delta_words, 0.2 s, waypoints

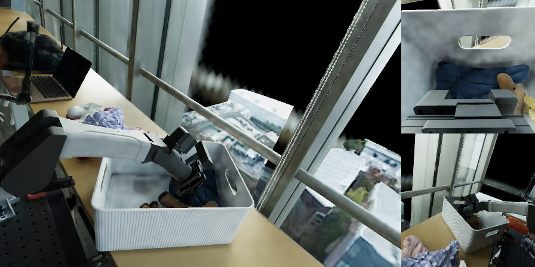R 86 517 514, 72 67 20, 24 2 -97, 29. Camera 537, 12 48 87, 97 -23 0

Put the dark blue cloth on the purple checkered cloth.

R left 1 up 6 away 1 tipaway 0 close 29
